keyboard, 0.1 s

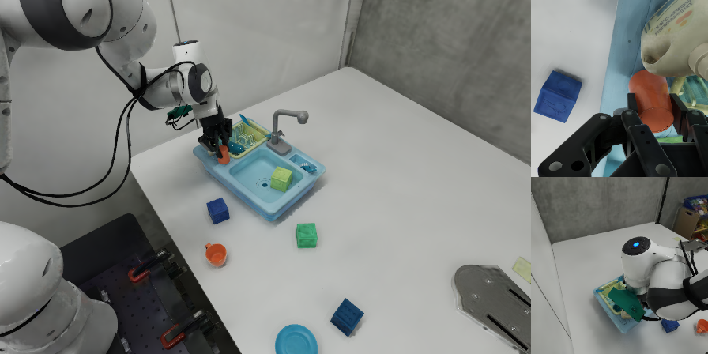R -139 687 725, 18 97 -14, 57 1 82, 35. Camera 828, 0 75 67, 100 0 0

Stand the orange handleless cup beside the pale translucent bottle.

> z24
